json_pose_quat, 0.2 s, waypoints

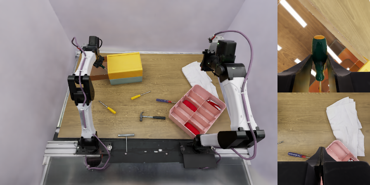R 367 -290 340, 81 3 -58, 4 -100 0, 0. L 543 320 127, 49 25 -84, 75 -61 25, 25. Camera -156 50 961, 49 -1 -87, 0 -100 1
{"right": {"position": [0.367, -0.290, 0.340], "rotation": [0.008, -0.889, -0.018, -0.457], "gripper": 0.000}, "left": {"position": [0.543, 0.320, 0.127], "rotation": [0.000, -0.851, -0.440, -0.286], "gripper": 0.025}}

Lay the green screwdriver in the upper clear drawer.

{"left": {"position": [0.547, 0.321, 0.111], "rotation": [0.019, -0.851, -0.444, -0.279], "gripper": 0.000}}
